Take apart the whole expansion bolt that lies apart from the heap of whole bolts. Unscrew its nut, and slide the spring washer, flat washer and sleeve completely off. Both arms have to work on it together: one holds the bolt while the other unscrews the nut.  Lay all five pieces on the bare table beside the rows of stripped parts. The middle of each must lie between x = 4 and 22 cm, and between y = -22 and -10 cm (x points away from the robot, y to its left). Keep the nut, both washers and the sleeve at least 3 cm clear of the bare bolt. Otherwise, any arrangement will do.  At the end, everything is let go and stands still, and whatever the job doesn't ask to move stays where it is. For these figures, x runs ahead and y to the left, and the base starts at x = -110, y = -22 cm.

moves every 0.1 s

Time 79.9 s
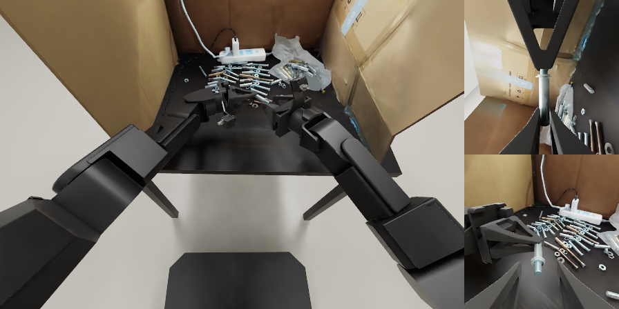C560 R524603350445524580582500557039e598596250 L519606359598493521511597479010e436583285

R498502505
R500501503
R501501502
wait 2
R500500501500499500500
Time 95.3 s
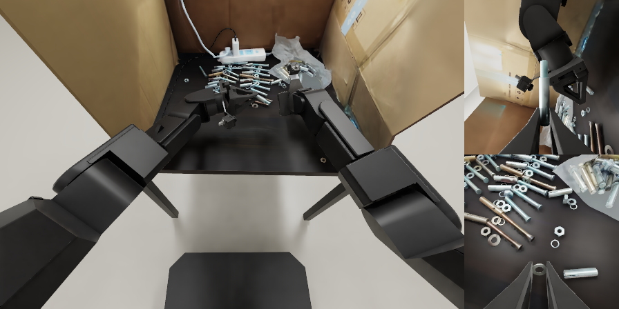C560 R543630375482571568597501524015e585591272 L519606359598493520511597479010e436583285

R504514510496503498490
R501509510498502499490
R500505509499502499490
R500503507
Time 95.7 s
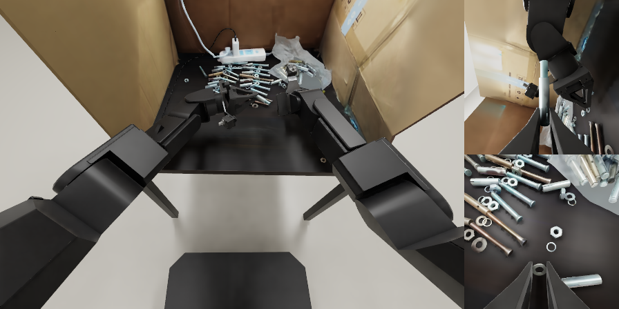C560 R544634378486573567598500521015e583590275 L519606359598493520511597479010e436583285

R499504505
R500505503
R501503502
R500502502
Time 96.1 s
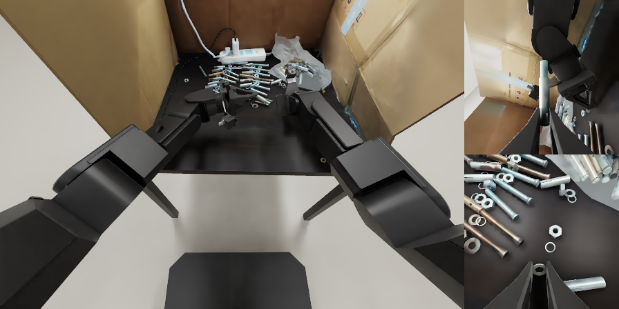C560 R544636378486573566598500520015e582589276 L519606359598493520511597479010e436583285

R499501503
R499500502499500500518
R498498503500500501518
R498495504501500501514
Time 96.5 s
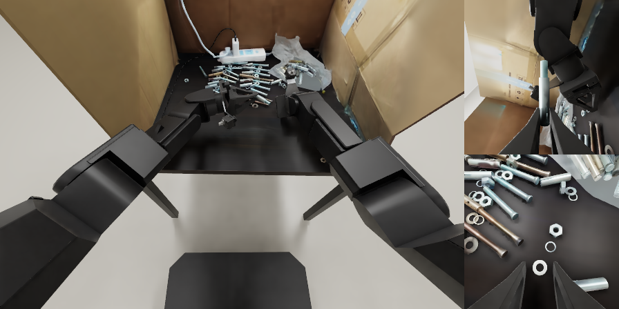C560 R544637378486574566598500521031e581589276 L519606359598493520511597479010e436583285

R499497502
R499497502
R499497503
R499497503
R500497502
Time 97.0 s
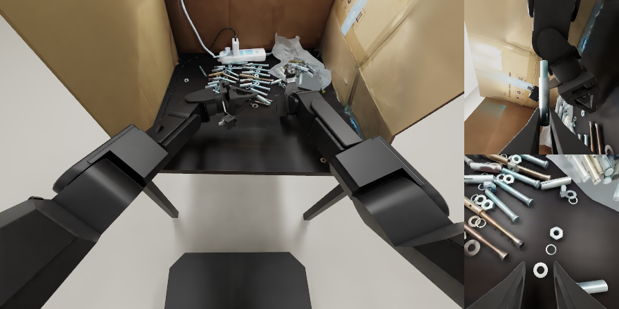C560 R544636379486573567598500521031e581589277 L519606359598493520511597479010e436583285

hold
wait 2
R501491495500499500509
R501481491500499500509
R506470476503493501505
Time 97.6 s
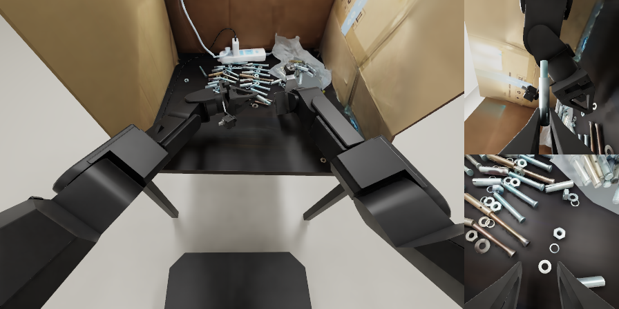C560 R542632377484574565597500524039e584589274 L519606359598493520511597479010e436583285

R514470459504488501500
R517471449504487500500
R507466450504486501500
R486455456506486503500
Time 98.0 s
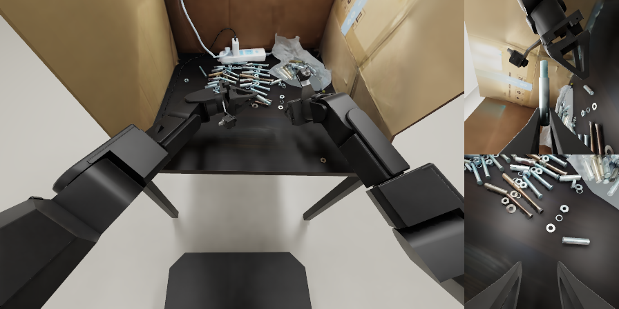C560 R546621359472573563591501541039e598591261 L519606359598493520511597479010e436583285

R478453460506487502500
R470456463505488502500
R468458466505489502500
R470469476504491502500
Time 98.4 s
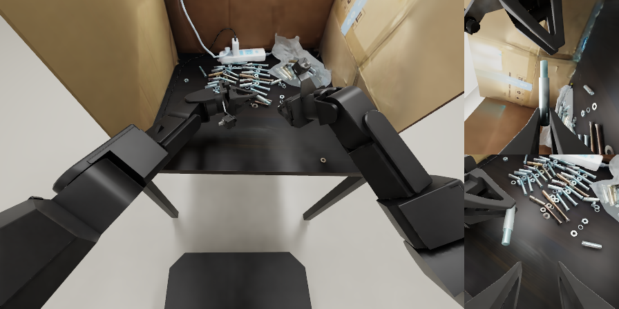C560 R535605347461568562584499554039e600592257 L519606359598493520511597479010e436583285

R474480484502493501500
R480495499500496500500
R479499510e482505512
R487500511e486504509
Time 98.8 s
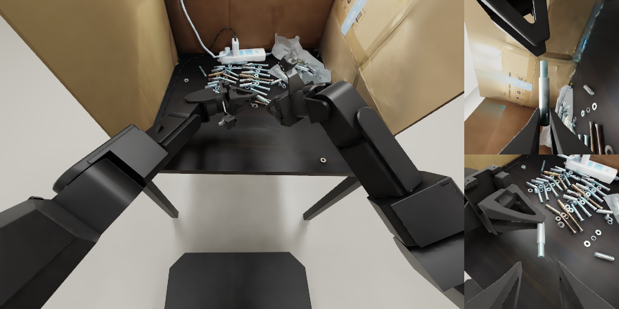C560 R526602346456567560581500559039e597592260 L519606359598493520511597479010e436583285

R494505510
R496507511
R496506514
R492504512
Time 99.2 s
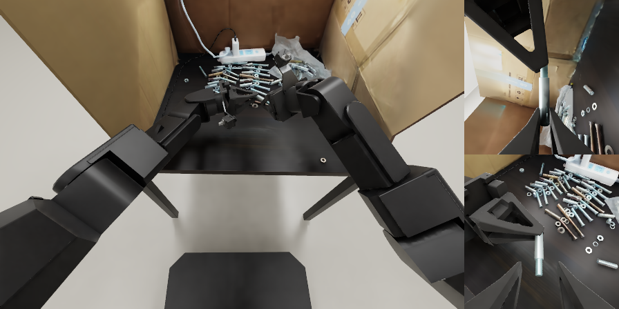C560 R524603350457567560581500558039e594593263 L519606359598493520511597479010e436583285

R494506508
R497505505
R498504504
R496504505
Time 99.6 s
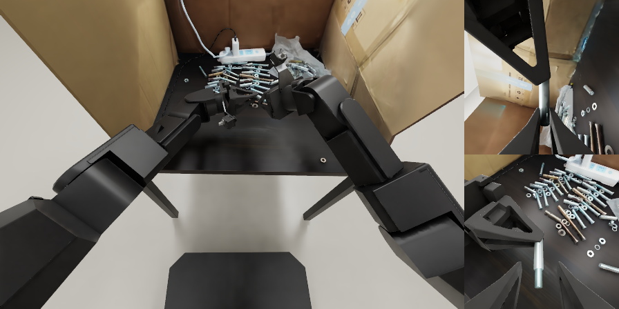C560 R523604352457567560582500558039e592592265 L519606359598493520511597479010e436583285

R495504507
R495504507
R497504505
R498503502
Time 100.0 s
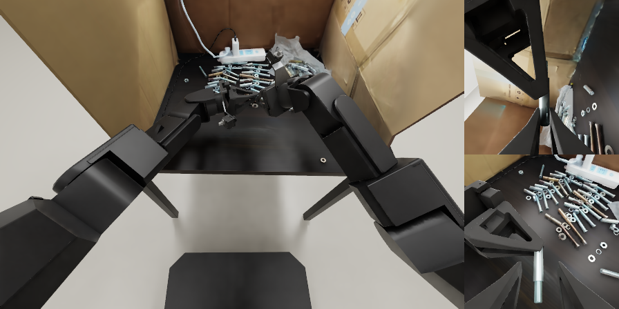C560 R522604354457567560582500558039e590592267 L519606359598493520511597479010e436583285

R499503500
R500502500
hold
hold
R500502500
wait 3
R499499500
R499498500501499501500
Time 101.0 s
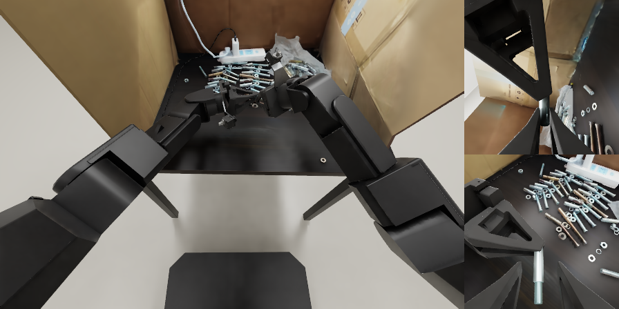C560 R521605354457567560581500558039e590592267 L519606359598493520511597479010e436583285

R499498500501499501461
R500499500500500500461
R501500500500501500476
R500499500500500501491
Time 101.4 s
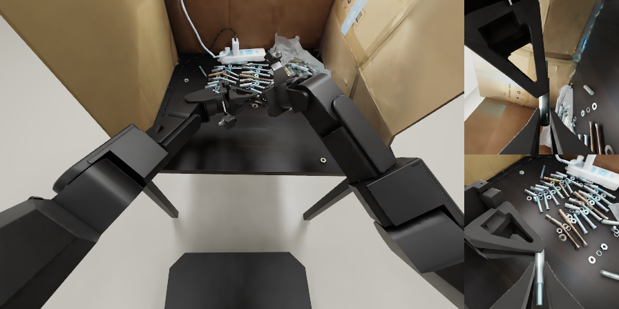C560 R521604354457567560581500559010e590592267 L519606359598493520511597479010e436583285

R500499499500500500491
R501500499500500500491
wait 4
L498501503500500500514
L497501505
L495503507500500500496
L497502506500500500490
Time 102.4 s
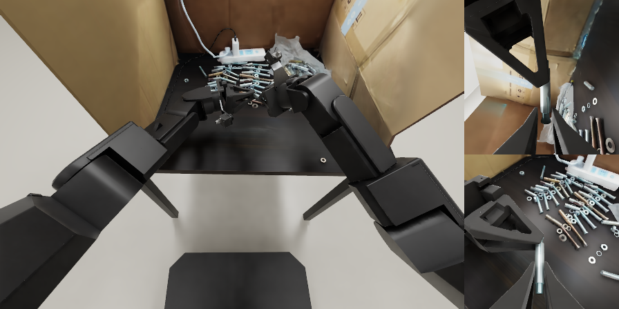C560 R521604354457567560581500559010e590592267 L517607361598493520511597480013e436582286

L499503505499500500495
L499502505
L499502505
L498501506
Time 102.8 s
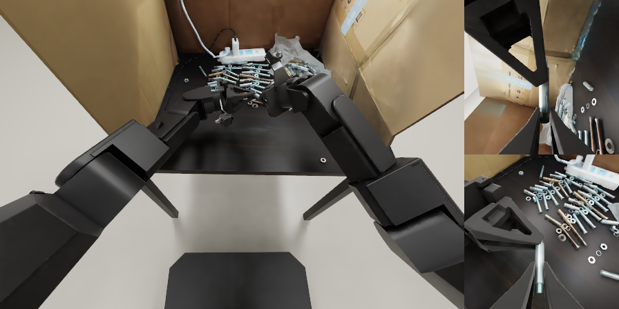C560 R521605355457567561581500558010e590592267 L517607361598493518511597479011e438581287

L497501506
L496501507499498500511
L496501507499498500511
L498500504500499500507
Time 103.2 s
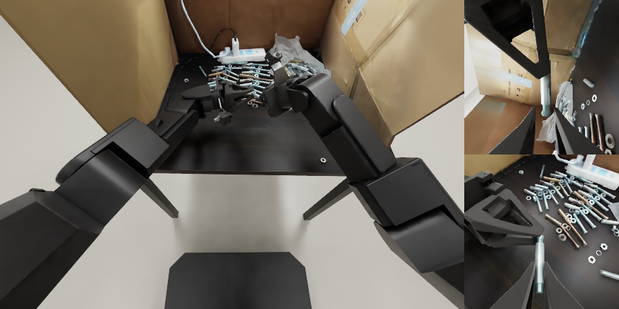C560 R521605355457567560581500559010e590592267 L516607363598494519510597479020e438581288

hold
hold
hold
L502502501
L503502501
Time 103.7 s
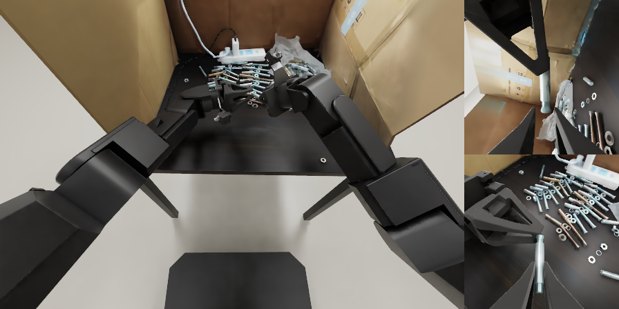C560 R521605355457567560581500559010e590592267 L516608363598494520510597479020e438581288

L506502501
L508501500
L506501499
L504500499
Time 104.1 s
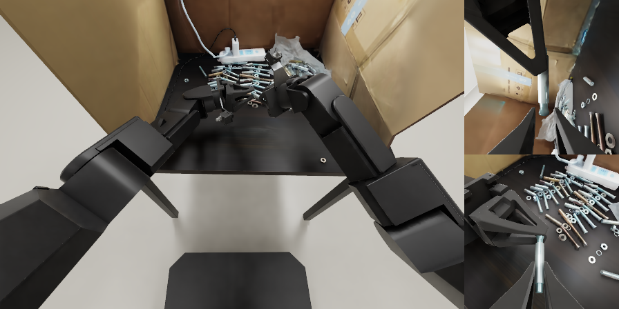C560 R521605354457567560581500559010e590592267 L517608364598494521511597479020e440580289

L502500499
L502500498
L503500498
L503500498
L503500499
L502500499
hold
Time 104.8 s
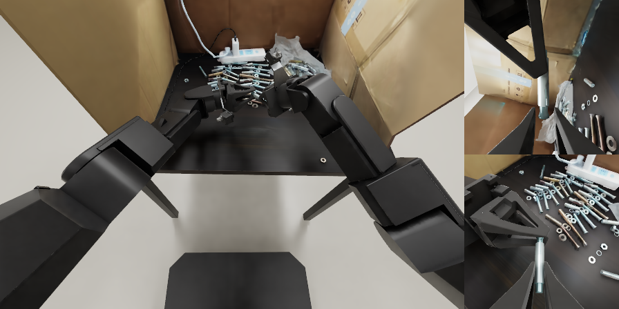C560 R521605354457567560581500559010e590592267 L518608364598493520511597479020e440580289

hold
hold
L500501500500500500479
L499501500500500500479
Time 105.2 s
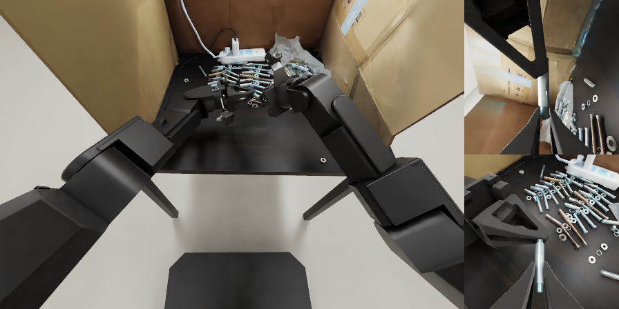C560 R521605354457567560581500559010e590592267 L518608363598493520511597479010e440580289

L500501500499500500491
L500501500499500500491
L500500500500500500491
R503498496
R507497491
R510494487
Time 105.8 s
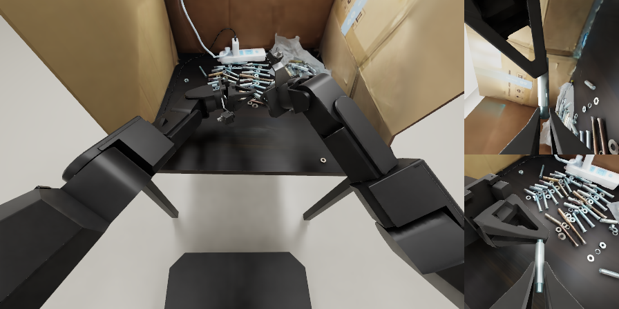C560 R523604354458567561581499558010e591592266 L519607363598492518511597479010e441580289

R511495484 L497502502
R508496481 L493504503
R508496481 L487506506499497501491
R507496479 L483508509499495502491
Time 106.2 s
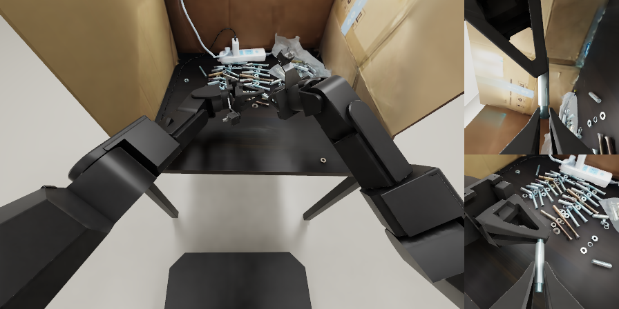C560 R527602350458566562583499556010e595592262 L524605360599490513512597480010e443581289

R507496477 L479511512498494503491
R502498480 L475512514498493503491
R501498480499497500491 L471513517497491504491
R499498482 L472511515498493503491
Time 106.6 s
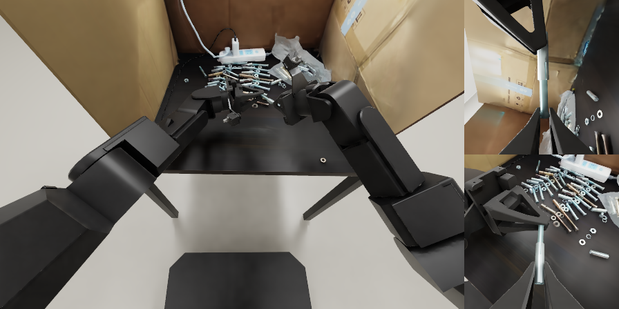C560 R530601346459567561582499557010e598593259 L523606360599491515512597479010e443581289

R501496486 L480506511499495502491
R501497488 L480508511499494502491
R502498487 L479508513499494502491
R503498485 L478510513498493503491
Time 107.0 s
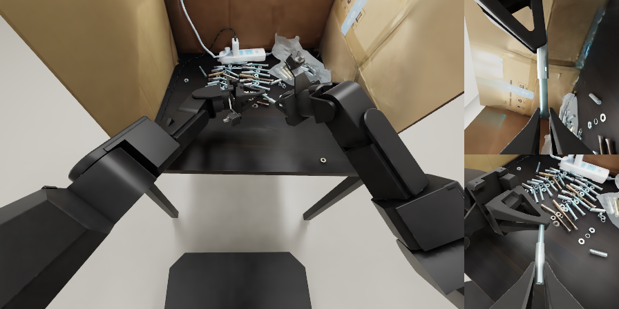C560 R531600345458566562583499556010e599593258 L524605359599490513512597480010e443581289

R504498483 L477511513497493503491
R503499483 L474512514498493503491
R502500484 L472514516498492503491
R500501486 L471515518497492504491
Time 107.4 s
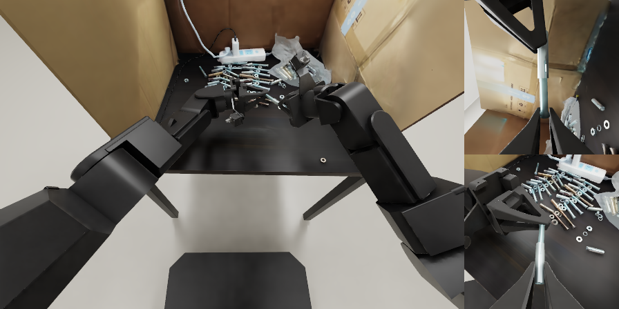C560 R532599343459566563583499556010e600593256 L526604358599489511513597481010e443581289

R499502487498497500491 L469516518497491504491
R498502487498497500491 L468516519497491504491
R498502487 L468516519497491504491
R498502488 L468516519497491504491
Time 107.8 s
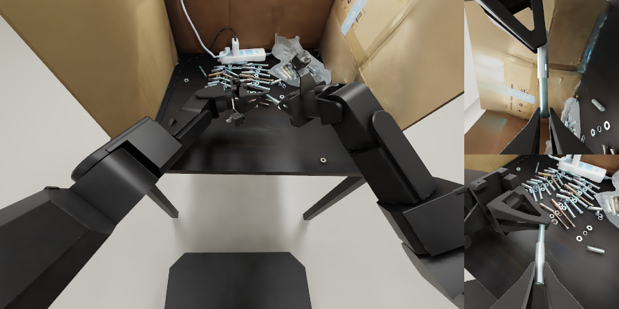C560 R532599343458566562583499556010e600592256 L526604358599489511513597481010e444581289

R498502488 L468516519497491504491
R498502488 L468516519497491504491
R498502488 L468516519497491504491
R498502488 L468516519497491504491
R497502488 L468516519497491504491
R498502488 L468516519497491504491
R498502488 L468516519497491504491
R498502488 L468516519497491504491
R500500500500500500491 L500500500500500500491 B500500500
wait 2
L498500502
R502500501 L498501502
R503500502 L498500501
R504501502 L498501501
R505502503
R505502503
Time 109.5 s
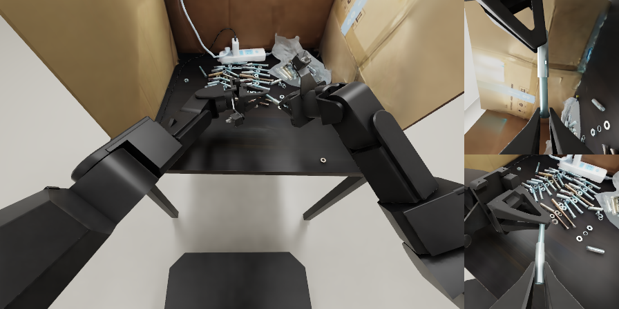C560 R532599343458566562582499557010e600592256 L526604358599489511513597481010e444581289

R505503502
R504502501
R504503501
R504503502
R504503502
R503502501
R503501501
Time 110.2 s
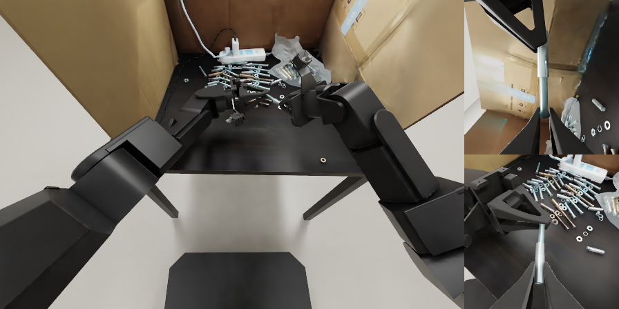C560 R533599343457566562582499557010e600592256 L526604358599489511513597481009e444581289

R502501501
R502501500
R502501500
R502501500
R502501501
R502501501
R502501500
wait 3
R501501500500505499491 L499501501
R501501500501509498491 L498501501
R500500498501507498491 L498501500
R502500496 L498501499
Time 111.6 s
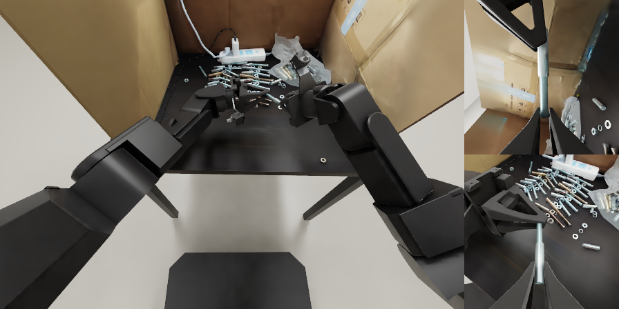C560 R533599343463567565586498552010e599593256 L527604359599489512513597481009e444581289

R504500495 L498501499
R506500493 L498501500
R506500494 L498501501
R505501497 L498502501
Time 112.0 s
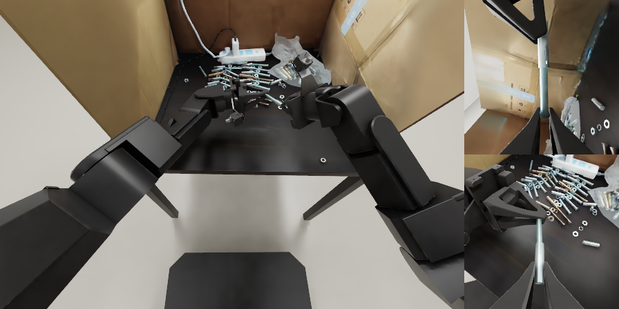C560 R534599342463567564586498552010e599594254 L526604358599489511513597481010e443581289

R503501500
R504501500
R503501500
R504501500
R503500501
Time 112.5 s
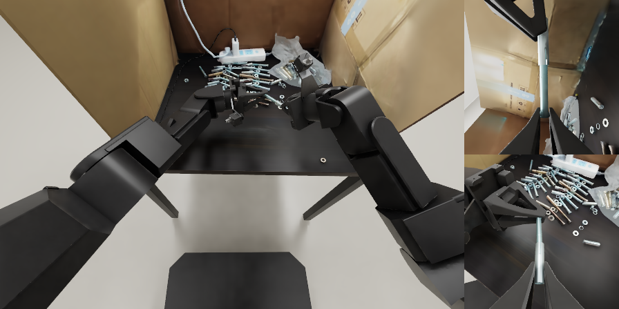C560 R534599341463567564586498551010e599594254 L526604359599489512513597481010e443581289

R503500501
R503500501 L502499499
R503500501
R502500501
R502500502
R502500501
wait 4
R503498496
R506497492
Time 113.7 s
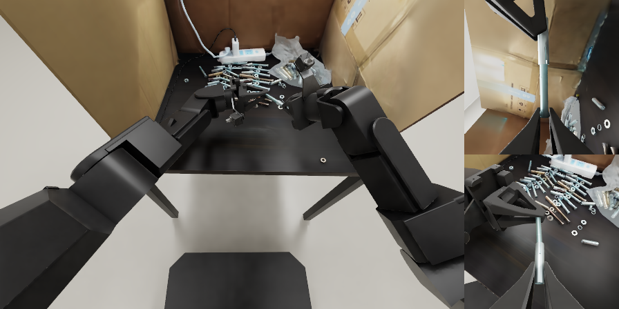C560 R535598341464567565586498550010e600594253 L526603358599489511513597481010e443581289

R508498489
R506499489 L498502501
R503500489 L496503502
R498501492 L497503502
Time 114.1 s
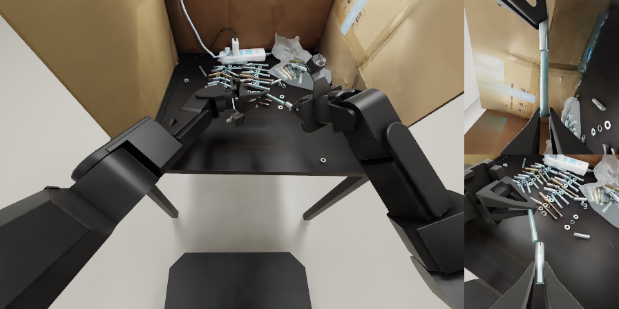C560 R540597339467567566588496548010e603593250 L526604359599489512513597481010e444581289

R493499492500497501491 L498501500
R491499489500496502491 L501500500
R493499487500496502491 L502499499
R493500488499496501491 L502499499
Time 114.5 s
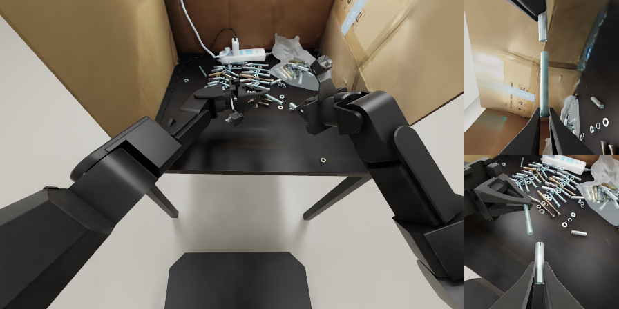C560 R542597337467567567588496548010e604593248 L526604359599489512513597481010e443581289

R490500491499496501491 L502499499
R488500493499497502491
R488501494499497502491
R488501494500496502491
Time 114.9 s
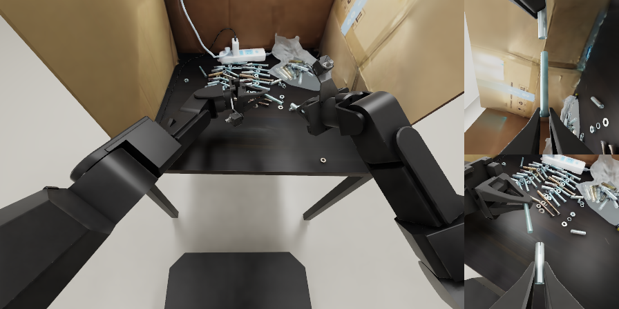C560 R542596337467567567588495548010e605593248 L526604359599489512513597481010e443581289

R487501494499496502491
R488502493499497502491
R490500495500497501491
R493501496
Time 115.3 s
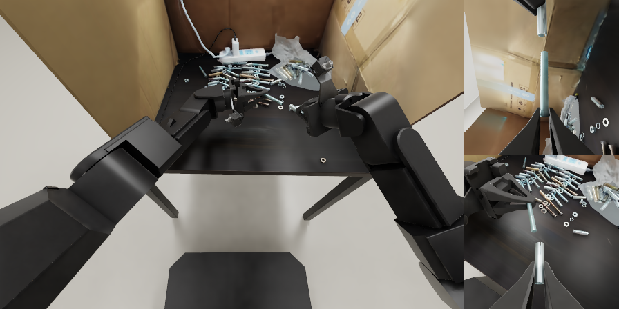C560 R541596336466567566587496549010e605593248 L526604359599489512513597481010e443581289

R494501498
R496500499
R497500500
R497500500
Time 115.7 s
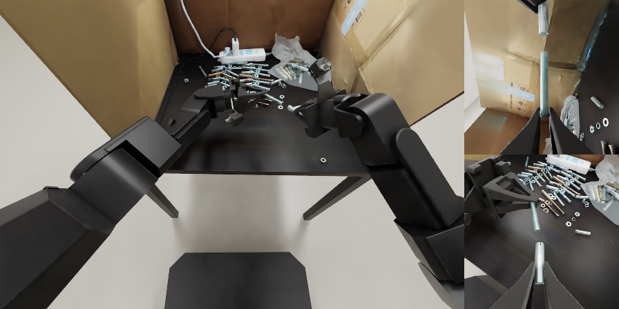C560 R540597335465567566587496550010e605593248 L526604359599489512513597481009e443581289

hold
hold
hold
hold
R508502505500501501491
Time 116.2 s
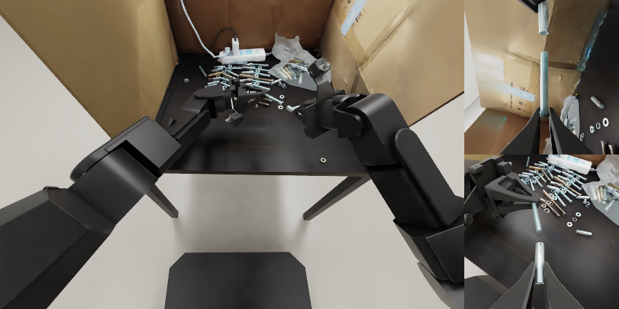C560 R539597335464567565586497551010e604593248 L526604359599489512513597481009e443581289

R515504510500502501491
R523514519499506499491
R528523528499509498491
R528528531498510498491
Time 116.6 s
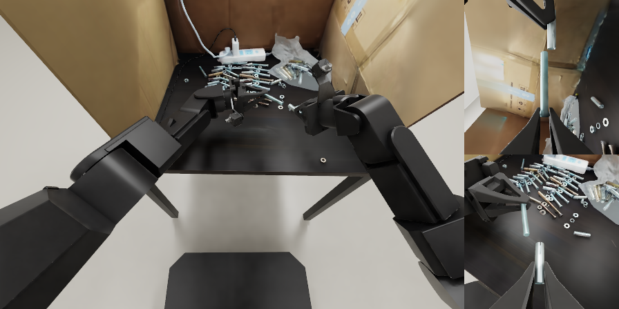C560 R543601340465566567588499547010e604593248 L526604359599489512513597481009e443581289

R521517523499507498491
R518516523499507499491
R518518528500508499491
R522524533499510499491
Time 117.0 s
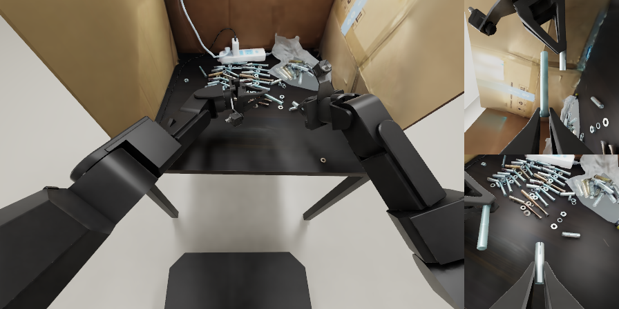C560 R548607349471566570592499540010e603593251 L526604359599489512513597481009e443581289

R518518522499507499491
R516518522499508499491
R516519528500509499491
R515523534499510500491
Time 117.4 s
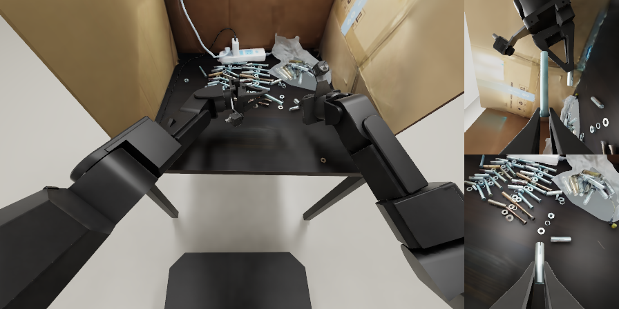C560 R552614358477565572595499531010e599593255 L526604359599489512513597481009e443581289

R514516523499507499491
R512518522498507499491
R511519529500509499491
R508522536499510500491
